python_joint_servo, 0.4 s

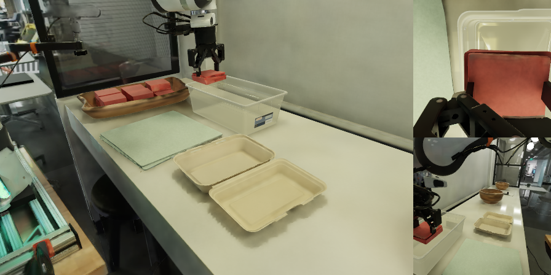R joints -26 44 41 -90 -35 122 121, 696 77 154, 2 -2 -100, 99 -10 2, 77. Camera 25 -689 409, 58 68 -45, 75 -66 -5
arm.servo_j([-0.449, 0.765, 0.715, -1.562, -0.603, 2.126, 2.112])
arm.gripper.move(0.077)

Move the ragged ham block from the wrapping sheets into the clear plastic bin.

arm.servo_j([-0.382, 0.885, 0.698, -1.348, -0.599, 2.028, 2.044])
arm.gripper.move(0.037)
